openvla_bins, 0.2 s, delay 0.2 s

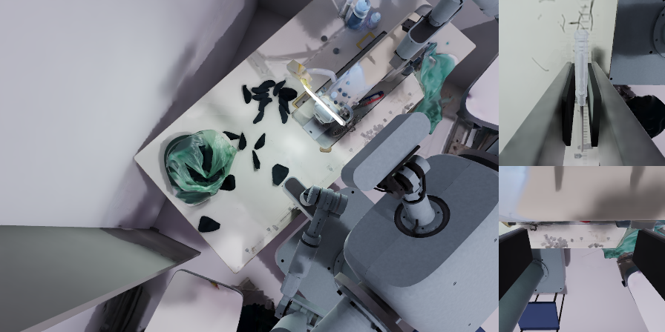R 438 -315 1068, 1 16 99, 74 -66 10, 88. L 165 126 1281, 0 17 99, 68 72 -13, 9. Camera 1312, 0 -17 -99

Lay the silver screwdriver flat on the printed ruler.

128 128 128 128 128 128 254 128 126 130 128 127 129 0
